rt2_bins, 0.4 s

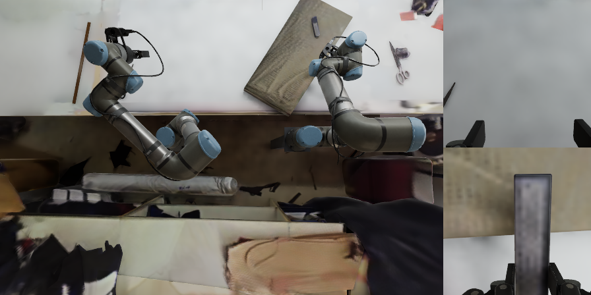R 396 -534 121, 1 0 -100, 82 -57 1, 34. L 379 457 424, 47 -1 -88, -1 -100 0, 87. Camera -101 -12 1283, 4 8 -100, 0 -100 -8

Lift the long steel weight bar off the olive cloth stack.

0 74 53 124 128 128 128 254 128 128 128 128 128 128 1
